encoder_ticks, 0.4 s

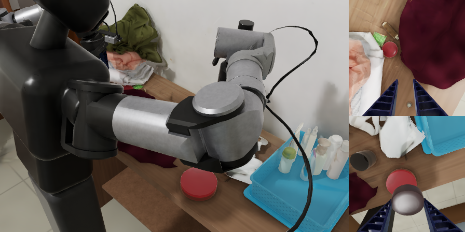R joints -75 -99 52 -114 -109 93 -35, 291 -332 182, 0 1 -100, -27 -96 -1, 53. L joints -11 74 13 -126 90 92 111, 309 291 123, 19 -30 -93, -86 -51 -1, 28. Camera -229 -708 790, 52 57 -64, 74 -67 0
1199,926,2638,753,804,3111,1647,53,1928,2896,2194,617,3072,3090,3315,28

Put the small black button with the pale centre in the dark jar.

1199,926,2638,753,804,3111,1647,12,2123,2750,2280,626,2881,3170,3452,28
